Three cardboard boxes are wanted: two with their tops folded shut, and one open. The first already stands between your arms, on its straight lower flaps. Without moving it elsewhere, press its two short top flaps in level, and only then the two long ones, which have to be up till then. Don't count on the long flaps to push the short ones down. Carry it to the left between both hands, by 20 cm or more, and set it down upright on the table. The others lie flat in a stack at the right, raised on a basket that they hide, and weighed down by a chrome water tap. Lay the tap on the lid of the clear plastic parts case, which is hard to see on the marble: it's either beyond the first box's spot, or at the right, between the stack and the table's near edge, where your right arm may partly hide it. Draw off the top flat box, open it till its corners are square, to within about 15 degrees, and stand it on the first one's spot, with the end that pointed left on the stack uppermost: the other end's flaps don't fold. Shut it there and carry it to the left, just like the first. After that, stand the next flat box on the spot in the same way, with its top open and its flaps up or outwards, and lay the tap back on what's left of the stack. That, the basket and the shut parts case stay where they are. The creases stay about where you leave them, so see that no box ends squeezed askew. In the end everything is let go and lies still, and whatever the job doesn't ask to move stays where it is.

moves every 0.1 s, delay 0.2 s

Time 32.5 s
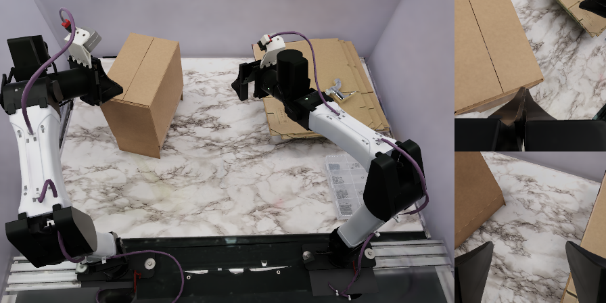C560 R521674410453532582588513545088 L443651379559542569580478444000

R573528513487535494500 L508501471505497511500
R574527513487535494500 L507502472504496511500
R574525512487535494500 L504503477503496510500
R573521511488535494500 L503505480501496509500
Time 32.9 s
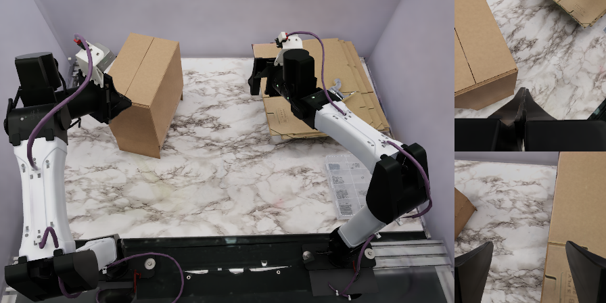C560 R535677413476538589597515520088 L451649367559540570579489440000

R572516512489535494500 L500506486500495508500
R572515513489535495500 L498507491499495507500
R573519513488535494500 L494508497499495506500
R574526512486536494500 L492508501498494505500
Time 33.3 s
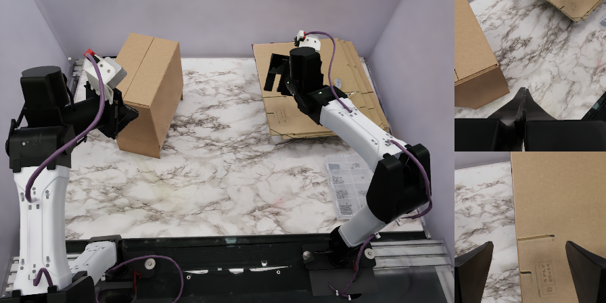C560 R548678415500544590599515493088 L456647358560539570577497436000

R574532509485535493500 L490508505498494504500
R574532507485535493500 L490507506498494504500
R574530505485535493500 L489507507498494504500
R575527504485535493500 L489506507498494504500
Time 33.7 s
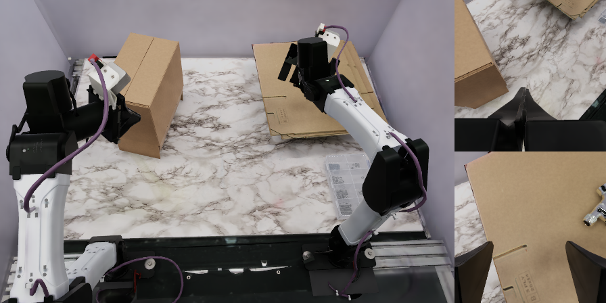C560 R562678419523548585593514467088 L457647356560540570577498436000

R575526502485535493500 L489506507498494504500
R573527499484534493500 L489506507498494504500
R560526495485528493500 L490505506498495503500
R556524495486525493500 L492503505499496502500
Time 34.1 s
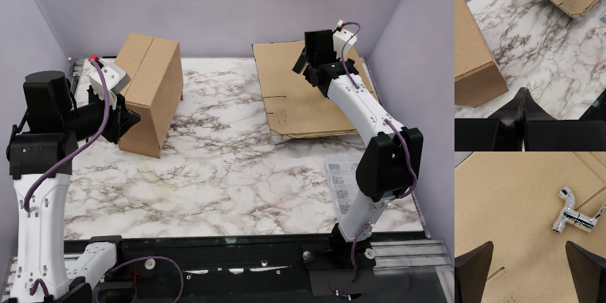C560 R576680423543553573582512443088 L456648356559540570577498437000

R552523494487523493500 L495501503500497502500
R552520497488522493500 L498499502
R550520496488520493500 L499498501
R544524495488517493500 L500497500
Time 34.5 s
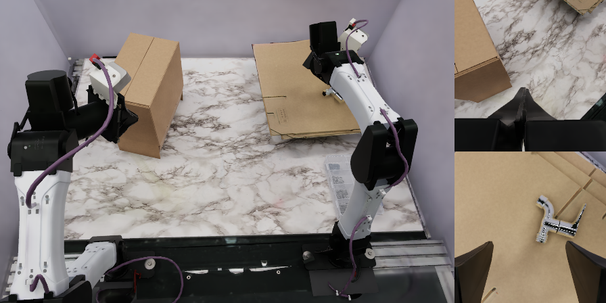C560 R585681425555556562570509430088 L455650357555543571579499439000

R539525494488514493500 L500497499
R536526494489512493500 L501497499
R535526495489511493500 L502497499
R536525495490511493500 L502497499
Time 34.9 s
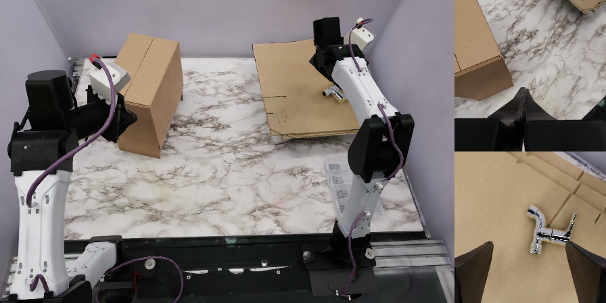C560 R589683427560557556564508424088 L454650358554544572580499440000

R536525496490511493500 L501497499
R535523497490510493500 L500497500
R533521496491510493500 L501497499
R531518495491509493500 L501497499
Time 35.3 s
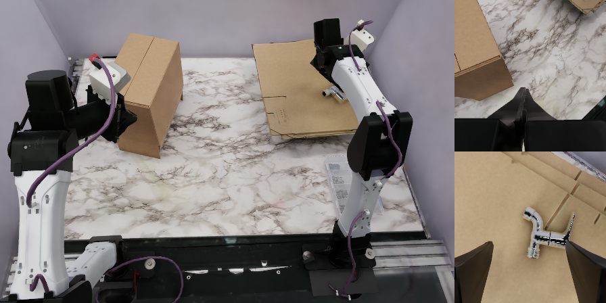C560 R591685427561558554562507422088 L454650358554544572580499440000

R530516494492509493500 L501497499
R530516494492509493500 L500498500
R530516494492509493500
R526515494492508494500
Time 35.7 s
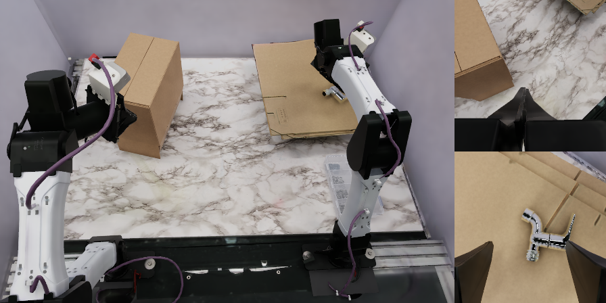C560 R592686428562558553561506421088 L454649358554543572580500440000

R518511493493505496500
R507504495496502497500
R501498497
R499497499
